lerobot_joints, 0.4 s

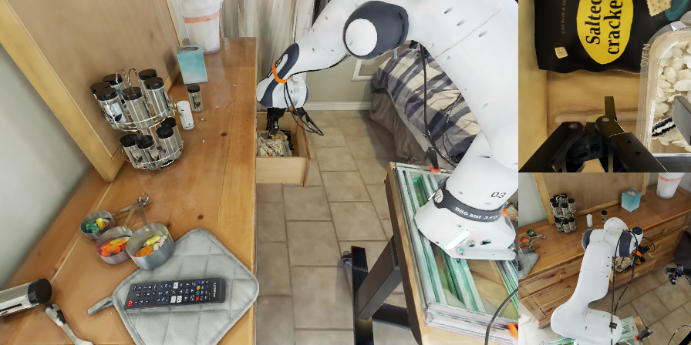R joints -27 55 -11 -93 34 158 -84, 576 -438 -168, 23 -7 -97, -34 93 -15, 50. Camera 384 500 485, 18 -70 -69, -97 -23 -2
{"j1.pos": -27.1, "j2.pos": 55.4, "j3.pos": -10.9, "j4.pos": -92.5, "j5.pos": 34.4, "j6.pos": 157.9, "j7.pos": -83.8, "grip.pos": 57}

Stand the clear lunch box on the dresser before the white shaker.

{"j1.pos": -27.1, "j2.pos": 55.8, "j3.pos": -10.9, "j4.pos": -92.1, "j5.pos": 34.5, "j6.pos": 158.1, "j7.pos": -83.5, "grip.pos": 57}
